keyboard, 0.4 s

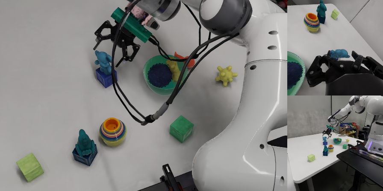R -127 1009 856, -60 69 -41, -79 -41 45, 88. Camera 1135, 0 82 57, 100 0 0

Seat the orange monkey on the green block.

> d15 r12 w5 i1 q1 j1 x1
